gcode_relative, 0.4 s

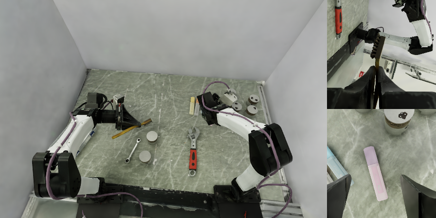R 381 -265 93, 58 -59 -55, -74 -66 -7, 76. L 246 132 222, 11 -96 -25, 19 -22 96, 6. Camera -109 26 901, 53 0 -85, -1 -100 0

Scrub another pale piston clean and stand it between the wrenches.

T1 G91 G1 X36.5 Y-47.1 Z-15.2 A-5.4 B-1.3 C-12.4 S76.3
T2 G91 G1 X0.0 Y0.0 Z0.0 A0.0 B0.0 C0.0 S0.0
